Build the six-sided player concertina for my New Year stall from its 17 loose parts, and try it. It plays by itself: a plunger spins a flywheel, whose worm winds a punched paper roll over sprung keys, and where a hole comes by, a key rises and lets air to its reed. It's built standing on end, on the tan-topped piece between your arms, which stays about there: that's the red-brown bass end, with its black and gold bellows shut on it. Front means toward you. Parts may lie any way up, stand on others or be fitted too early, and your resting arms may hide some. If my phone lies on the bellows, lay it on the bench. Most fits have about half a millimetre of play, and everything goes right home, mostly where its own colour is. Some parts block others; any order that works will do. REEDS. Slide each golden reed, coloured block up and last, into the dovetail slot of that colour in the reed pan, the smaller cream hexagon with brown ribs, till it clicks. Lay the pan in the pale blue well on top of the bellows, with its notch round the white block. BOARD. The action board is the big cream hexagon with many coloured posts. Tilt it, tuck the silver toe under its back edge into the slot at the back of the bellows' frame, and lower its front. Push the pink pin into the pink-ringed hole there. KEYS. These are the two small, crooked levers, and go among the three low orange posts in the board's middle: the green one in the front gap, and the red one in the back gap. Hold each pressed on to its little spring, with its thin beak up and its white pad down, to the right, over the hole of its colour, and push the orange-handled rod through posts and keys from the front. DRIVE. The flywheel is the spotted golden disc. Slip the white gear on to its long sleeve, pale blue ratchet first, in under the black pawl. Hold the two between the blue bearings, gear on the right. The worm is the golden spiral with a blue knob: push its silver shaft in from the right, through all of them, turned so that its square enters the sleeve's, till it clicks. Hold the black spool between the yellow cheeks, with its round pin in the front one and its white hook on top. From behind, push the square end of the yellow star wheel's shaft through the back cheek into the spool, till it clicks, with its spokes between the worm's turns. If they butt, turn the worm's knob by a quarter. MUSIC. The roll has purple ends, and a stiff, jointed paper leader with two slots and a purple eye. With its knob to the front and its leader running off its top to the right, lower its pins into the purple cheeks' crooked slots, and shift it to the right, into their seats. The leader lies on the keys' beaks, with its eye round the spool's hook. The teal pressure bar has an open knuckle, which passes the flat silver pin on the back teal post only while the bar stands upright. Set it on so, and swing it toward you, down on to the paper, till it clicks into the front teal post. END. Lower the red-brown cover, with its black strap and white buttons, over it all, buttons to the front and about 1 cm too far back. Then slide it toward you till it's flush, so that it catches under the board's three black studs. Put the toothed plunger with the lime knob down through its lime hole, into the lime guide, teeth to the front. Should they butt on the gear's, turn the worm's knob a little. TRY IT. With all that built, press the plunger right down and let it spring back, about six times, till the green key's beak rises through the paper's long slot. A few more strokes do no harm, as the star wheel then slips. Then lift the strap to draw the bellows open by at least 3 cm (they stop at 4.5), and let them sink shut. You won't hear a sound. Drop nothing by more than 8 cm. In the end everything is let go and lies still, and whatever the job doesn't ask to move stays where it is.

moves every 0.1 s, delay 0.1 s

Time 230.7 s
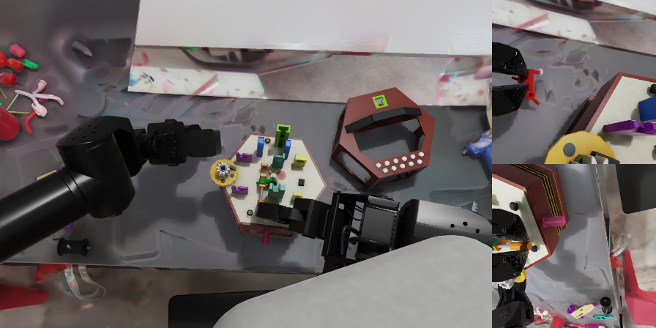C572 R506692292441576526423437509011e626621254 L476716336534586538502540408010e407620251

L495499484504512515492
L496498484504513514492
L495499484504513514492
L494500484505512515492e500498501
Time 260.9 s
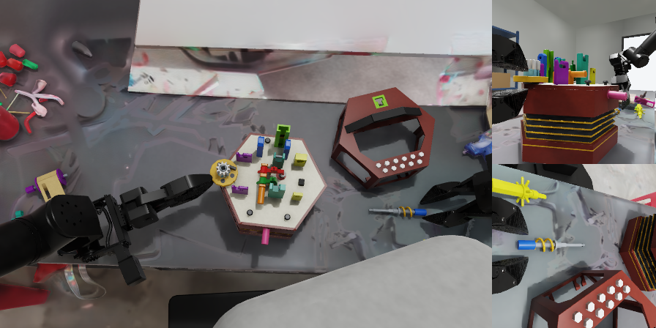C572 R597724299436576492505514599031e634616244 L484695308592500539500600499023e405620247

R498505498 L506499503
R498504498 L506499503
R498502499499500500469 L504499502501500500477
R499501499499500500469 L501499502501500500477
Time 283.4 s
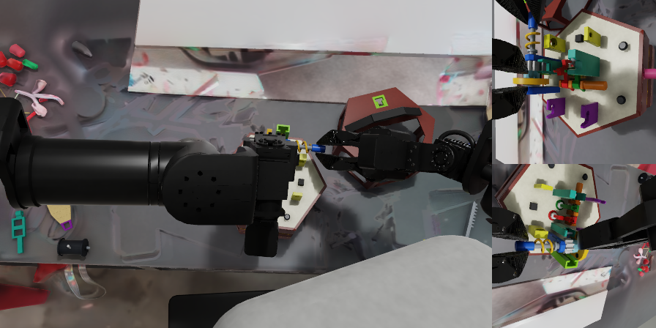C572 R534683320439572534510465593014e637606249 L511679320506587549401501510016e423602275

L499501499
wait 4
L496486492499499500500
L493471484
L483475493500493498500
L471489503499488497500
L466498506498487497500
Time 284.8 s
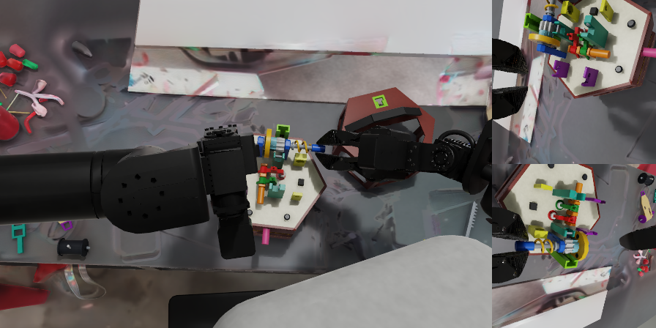C572 R534682320439572534510465593014e637606249 L491672317497589545401504486016e410600266

L465500505498487498500
L467500505498488498500
L466501504498487497506
L465502503498486497506
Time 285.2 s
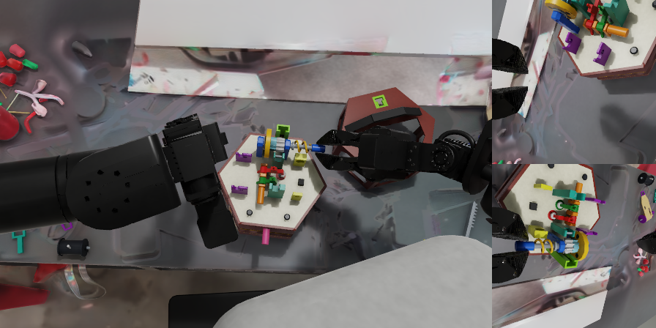C572 R534682320439572534510465593014e637606249 L478672319492591542405506469017e404599260

L466502503498487498505
L467504500498488498507
L466507497498487498506
L468508495498487498500
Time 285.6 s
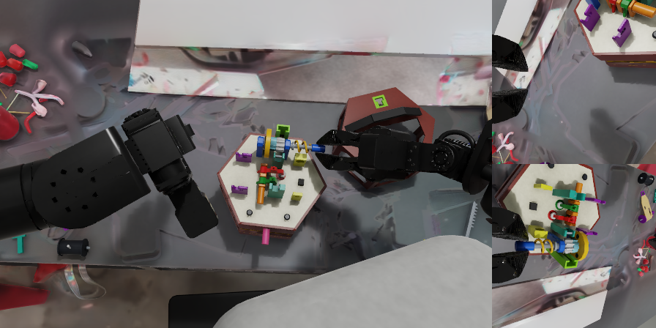C572 R534682320439572534510465593014e637606249 L464674318488592537413508452024e398598253

L471510491498487498506
L470513488498487497505
L473514487498488497500
L473516484497487498506e491506481
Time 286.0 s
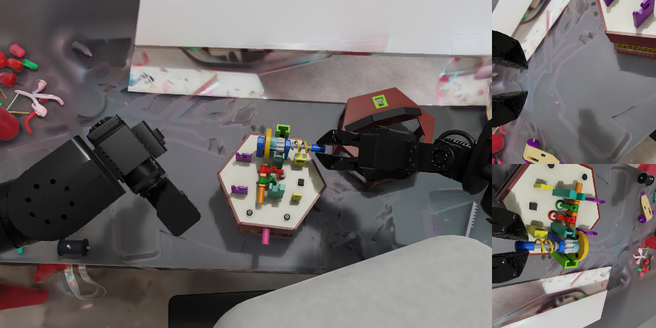C572 R534682320439572534510465593014e637606249 L452678315484593533423509437030e394598245

L475519481497487498505
L476517483498488498500
L477516483498488498507
L476518481498487498506
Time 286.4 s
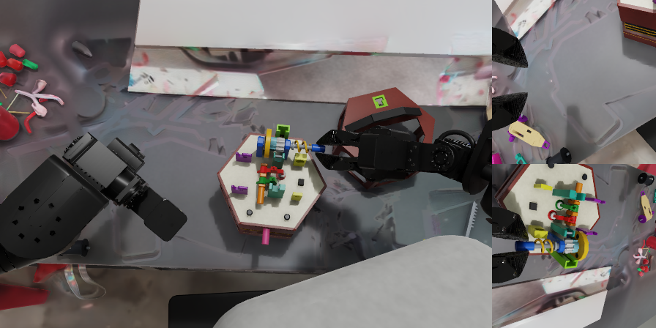C572 R534682320439572534510465593014e637606249 L442685308482595527436509424035e391599238

L477519480497488498500
L477519479497488498506
L476519480497486498505
L477519480497487499500
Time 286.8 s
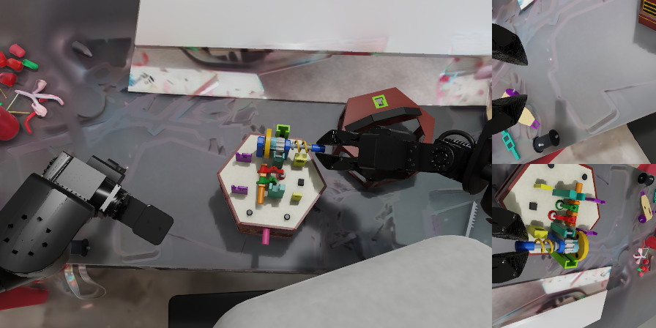C572 R534682320439572534510465593014e637606249 L434692300481596521451509413041e389599233

L477519481497488499505
L475520479497487498500
L475518480498487499500
L475518481498487499500
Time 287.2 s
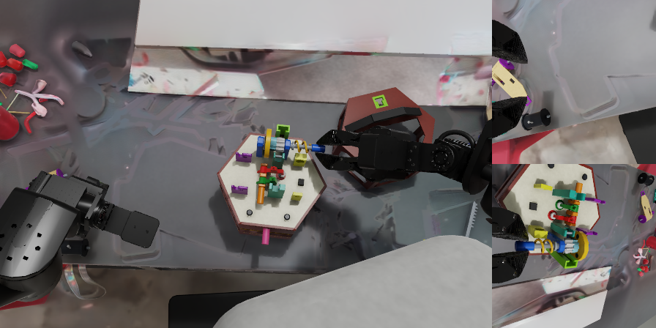C572 R534682320439572534510465593014e637606249 L425699292481597514467507406046e387599228

L476519481497487498500
L475517483498488499500
L483509491499493500500
L487507492499494500500
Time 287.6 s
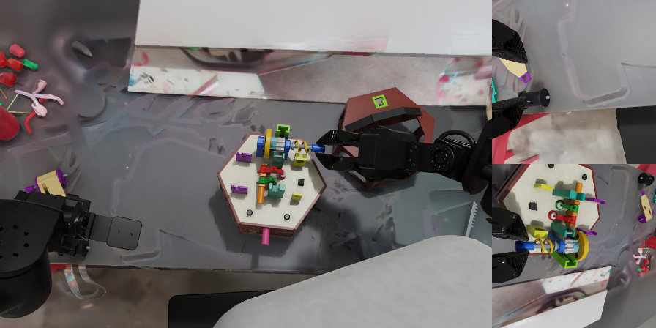C572 R534682320439572534510465593014e637606249 L417706284481598508482504402047e386598225

L488507494499493499500
L487508492499494499500
L488506495500495500500
L491505495500496500500
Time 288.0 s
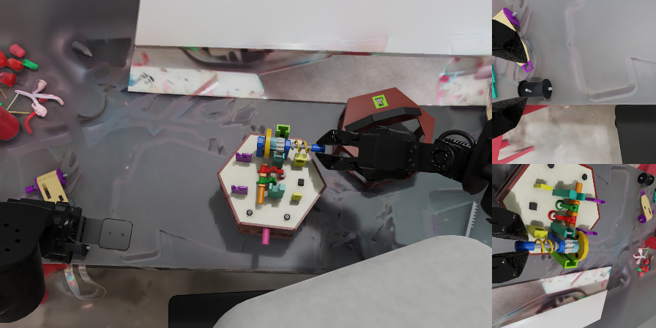C572 R534682320439572534510465593014e637606249 L413709281482598505490503401047e386597223

L493504497500496500500
L493503498500497500500
L493503499500497500500
L494503498
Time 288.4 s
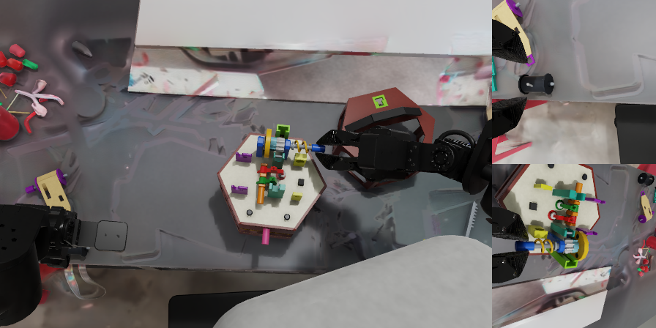C572 R534682320439572534510465593014e637606249 L411711279483598504494503400047e386597223

L494502498500497500500
L494502498
L495501500
L497500501
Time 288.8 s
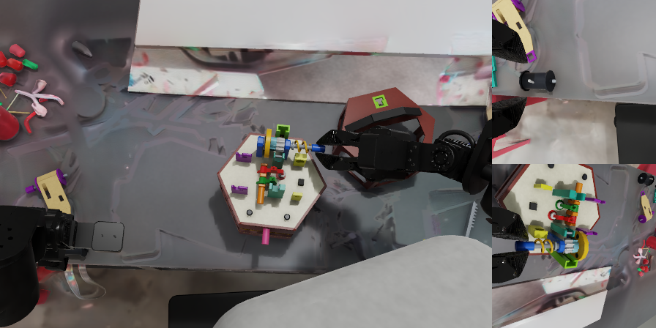C572 R534682320439572534510465593014e637606249 L410712278483598503497503400047e386597222

hold
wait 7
R498500500
R496500500500499501490
R495500500
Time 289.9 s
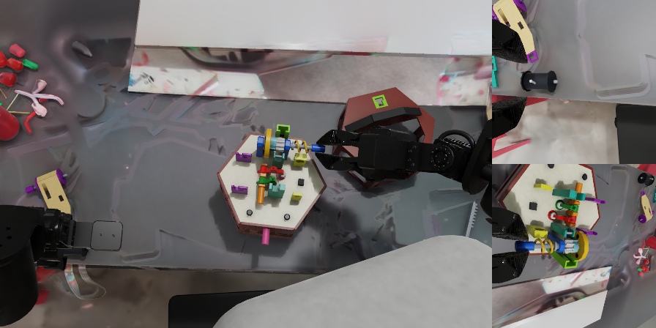C572 R533682320439572534510465593014e637606249 L409712278483598503497503400047e386597222

R495500500
R497500500
R497500500
R497500500
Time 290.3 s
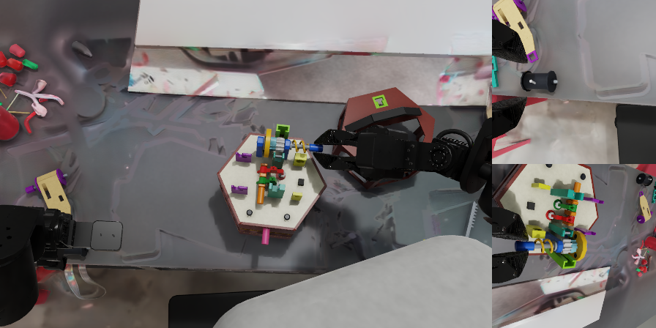C572 R533682320439572534510465593014e636606249 L409712278483598503497503400047e386597222

R497500500
R497499499
R497499499
R497499499
R497499500
R497499500
R497499499
R497499499
R497499499
R497499500
R497499500
R497499499500500501514
R498500499500500500510
R498500500500500500508
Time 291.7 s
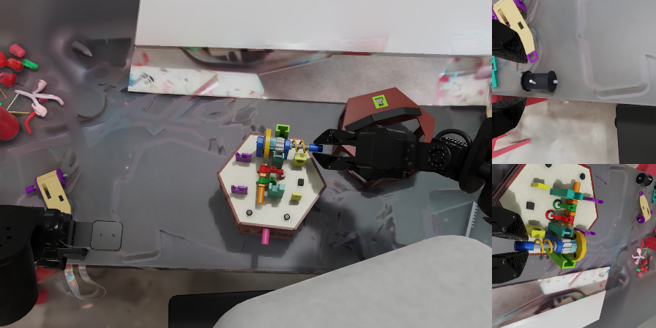C572 R532682320438571534510465593018e636606250 L409712278483598503497503400047e386597222

R504502501
R504501501
R503501501
R502501501
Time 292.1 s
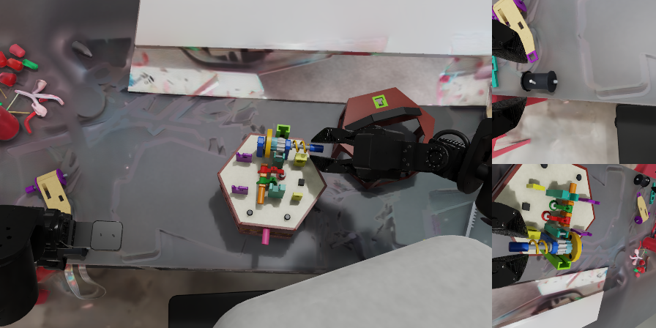C572 R531682320438571533510465593022e636606250 L409712278483598503497503400047e386597222

R505496498
R508492496
R509489495
R508488494
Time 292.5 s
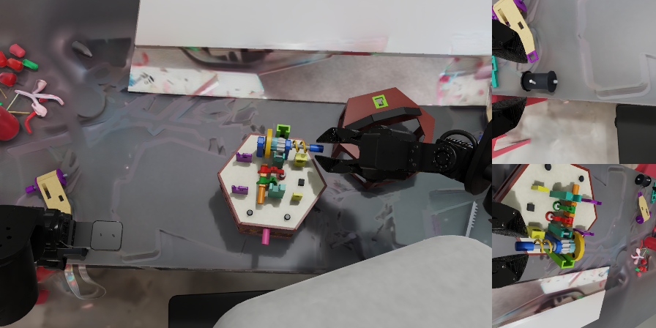C572 R534680319439572534510465593022e638605248 L409712278483598503497503400047e386597222

R508488494
R508489495
R504494497
R501498499
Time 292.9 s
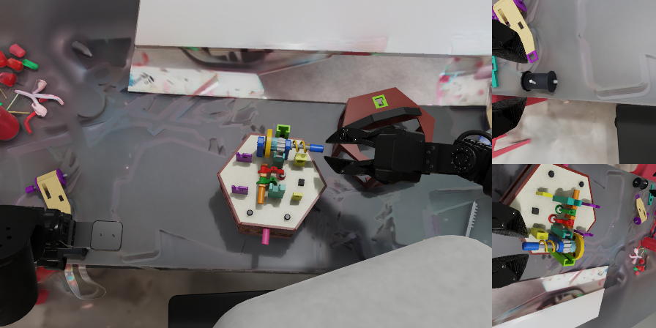C572 R537676317439572534510465593022e640601245 L409712278483598503497503400047e386597222

hold
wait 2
L499511500
L498520499499500500500
L499523497
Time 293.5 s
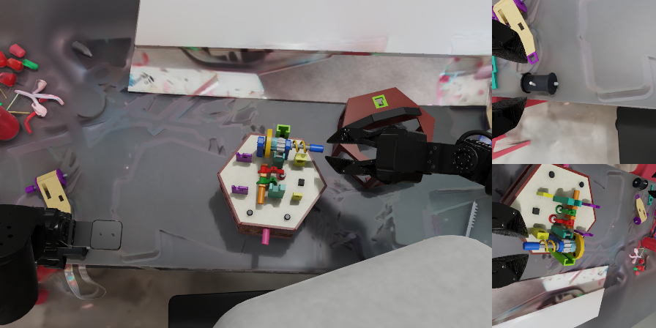C572 R537676317439571534510465593022e640601245 L409714279482598504497503400047e386597223

L500519497
L500515497
L501511497
L500509497
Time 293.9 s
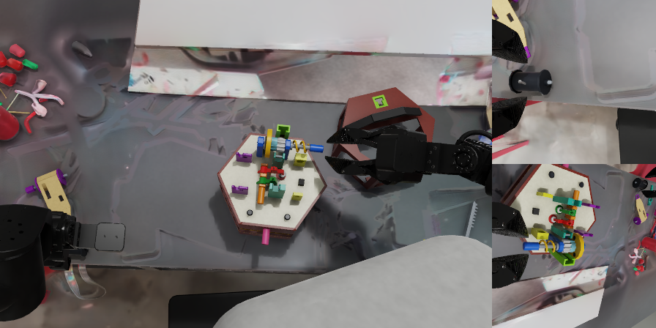C572 R537676317439571534510465593022e640601245 L408720278482598503498503400047e387601225

L500509498
L500508498
L501507498
L501507498
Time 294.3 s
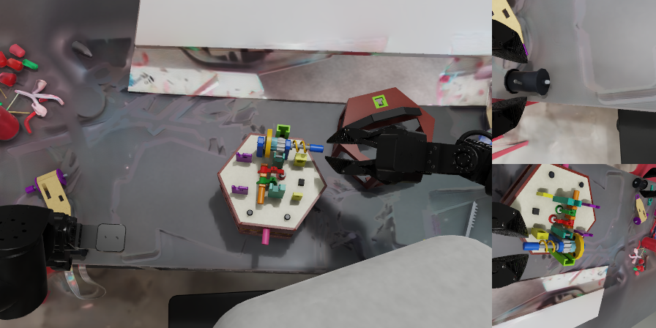C572 R537676317439571534510465593022e640601245 L407723278482598503498503400047e387602226

L501507497
L501506497
L502504497499500499460
L502503498499500499460
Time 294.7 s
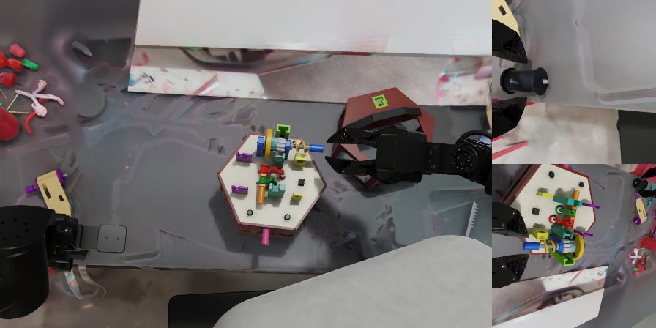C572 R537676317439571534510465593022e640601245 L407725278483598503498502400043e388603226

L501501499499501500463
L501501500499501500471
L501501500500500500471
L501501500500500500471
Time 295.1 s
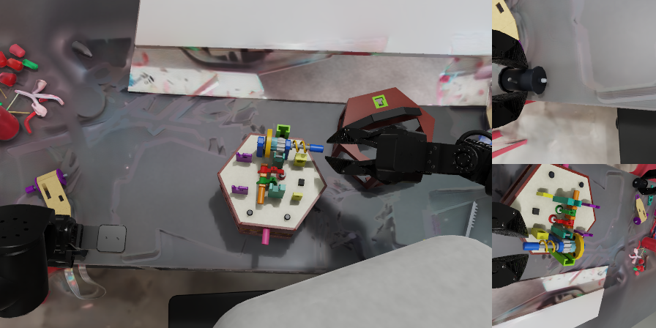C572 R537676317439571534510465593022e640600245 L407725278483599502497501400031e388603226

hold
L501501498
L501501498
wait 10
R510508499501501499500e502498495
R536529494503503494500e507493484
R574557481503506486500e512485470
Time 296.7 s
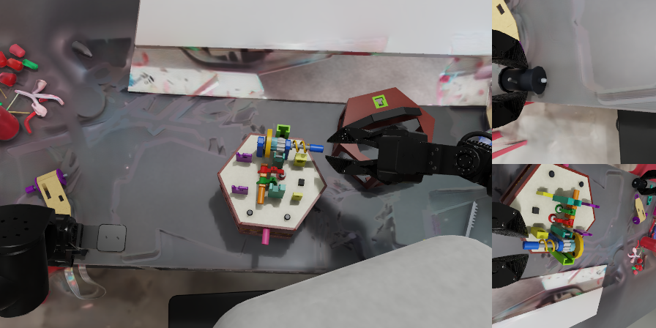C572 R539677317439571536510462592022e641599243 L407725278483598502498502400031e388603226

R601574459502506481500e515477460
R613574436501504479500e514468457
R613565415499501479500e510462459
R599548407496497481500e506461466
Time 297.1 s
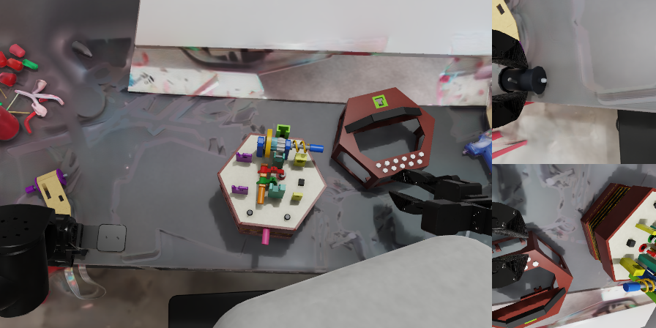C572 R578702303460580545505453588022e647590229 L407725278483598502498502400031e388603226

R577531414495496485500e502466475
R547515442496497492500e500478485
R519507472497499497500e500491494
R506502494
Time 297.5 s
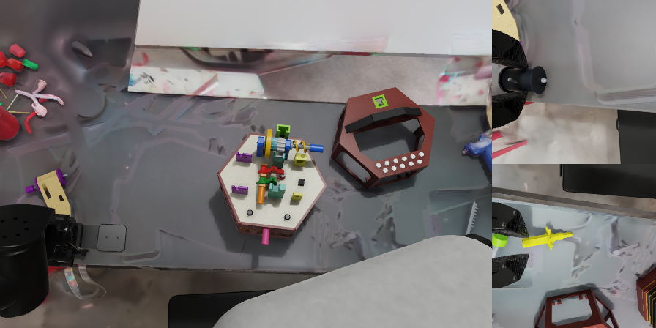C572 R605712277473588540493457590022e648578220 L407725278483598502498502400031e388603226

R502501499
hold
hold
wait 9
R499505502502499500512
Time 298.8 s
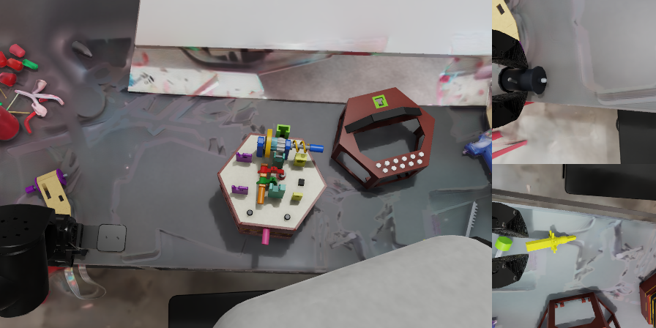C572 R606713276473588540493457590022e648578220 L407725278483598502498502400031e388603226

R498510503503499500512
R497512502502499500509
R498511502502499500500
R499510503503499500500
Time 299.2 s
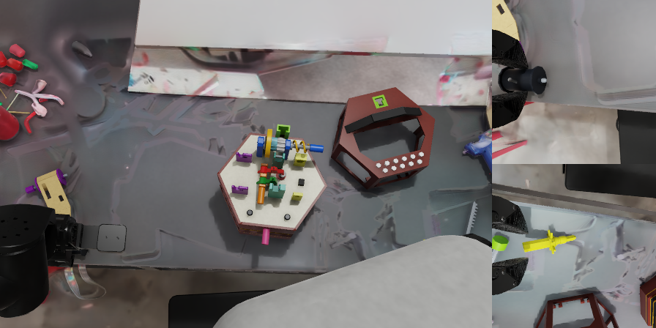C572 R606716277473586543492454588033e648581221 L407725278483598502498502400031e388603226

R499509502502499500500
R498508501501499500500
R498507502502499501500
R499507502
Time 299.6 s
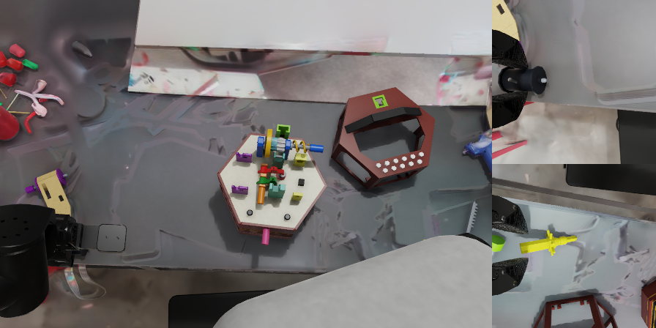C572 R605719278472585545491451587033e648585222 L407725278483598502498502400031e388603226

R500507501501499500500
R499505502
R498505501501499500500
R498504501
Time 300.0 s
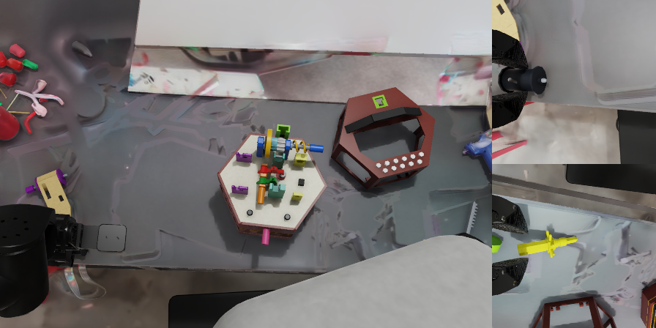C572 R605721279471584546490449586033e648587223 L407725278483598502498502400031e388603226

R498504501
R499504502
R499504503
R498504503
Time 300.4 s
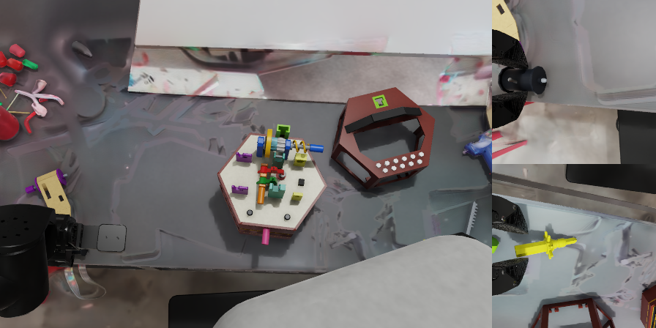C572 R604723279471584546489449585033e648589224 L407725278483598502498502400031e388603226

R498504503
R499504503
R499504504
R499503503
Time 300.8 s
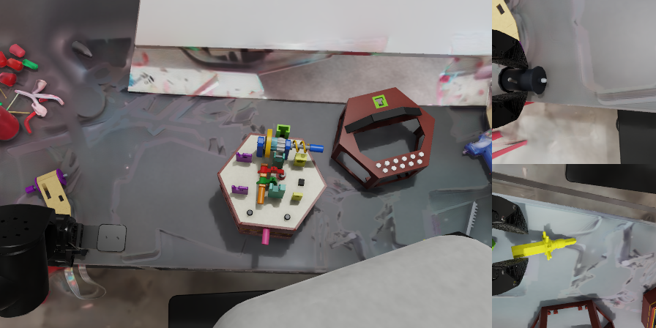C572 R604725280471584546489449585033e648590225 L407725278483598502498502400031e388603226

R499502502500500500466
R499501502500500500466
R499500502500500500476
R500500501500500500485
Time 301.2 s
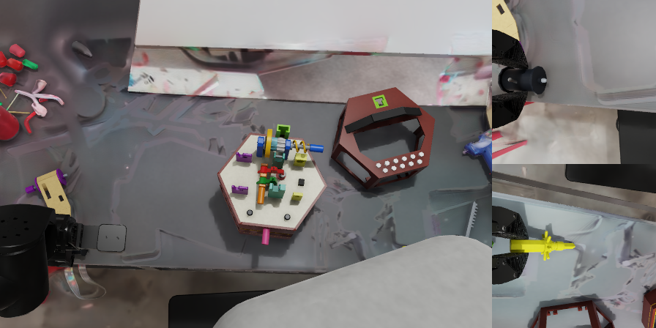C572 R604725280471584546489449585015e647591225 L407725278483598502498502400031e388603226

R500500501500500500485
R500500501500500500485
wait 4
R498487507501499501490e501492498
R492455520503497504490e503472490
R484418532507493506490e503450478
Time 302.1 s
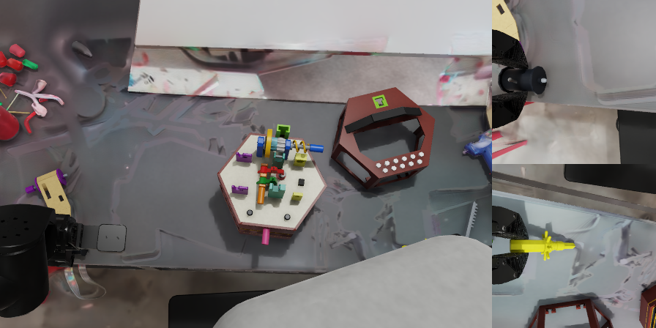C572 R602722282469583546489449585016e648588223 L407725278483598502498502400031e388603226

R478398532509490506490e499442467
R475404520509489504490e494449462
R481434509507492502490e493467471
R491470503503497501490e496486486
